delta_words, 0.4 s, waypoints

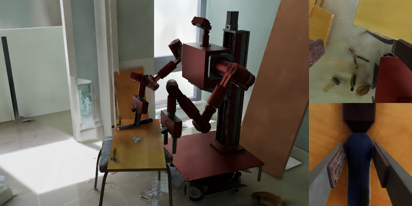R -116 819 1858, -16 98 -8, -44 0 90, 33. L 76 735 1375, -3 100 -1, -36 0 93, 94. Camera 863, 0 34 94, 100 0 0

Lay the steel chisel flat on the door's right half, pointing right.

R right 1 up 49 away 3 tipaway 0 close 23 L tipaway 0
